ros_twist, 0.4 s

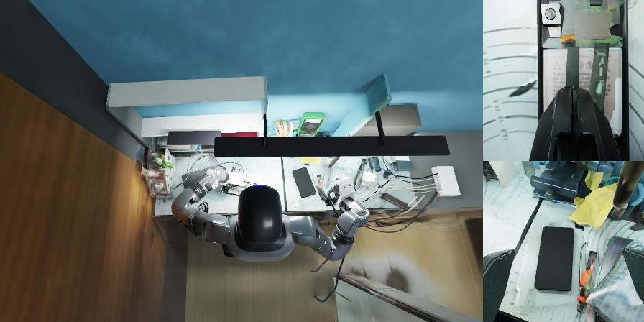R 163 -278 190, 74 32 -59, 35 -93 -6, 82. L 203 78 23, -13 -48 -87, -97 26 0, 1. Camera -12 49 1082, 30 0 -96, -2 -100 -1

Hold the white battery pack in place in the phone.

right_twist: {linear: {x: 0.000, y: 0.000, z: 0.000}, angular: {x: 0.00, y: 0.00, z: 0.00}}
right_gripper: {position: 0.082}
left_twist: {linear: {x: 0.000, y: 0.000, z: 0.000}, angular: {x: 0.00, y: 0.00, z: -0.01}}
left_gripper: {position: 0.016}
